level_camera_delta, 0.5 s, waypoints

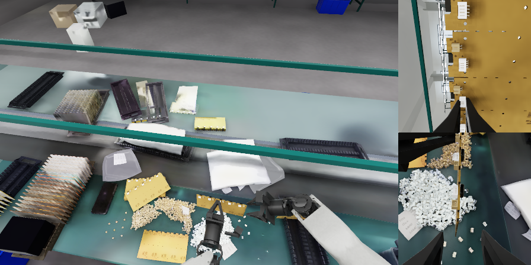R 201 806 287, -75 63 18, 23 -1 97, 40. L 72 781 300, 23 5 97, 0 100 -5, 6. Base. Camera 965, 0 76 66, 100 0 0

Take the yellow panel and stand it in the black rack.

R478518506500500500501 L507495500504501501494 B499500500
